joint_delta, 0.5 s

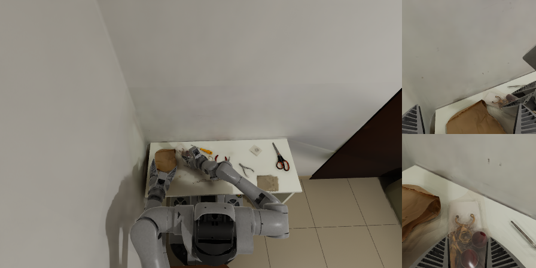R joints -65 -21 -51 -112 49 -53 -30, 521 145 17, 60 48 -64, 63 -78 0, 47. L joints 155 -17 -3 -166 28 18 -28, 360 249 193, 92 -3 -38, -14 -95 -28, 119. Camera -190 46 1340, 55 1 -83, 3 -100 1

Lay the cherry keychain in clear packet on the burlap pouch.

R490492524452528462473492 L500500500500500500500499
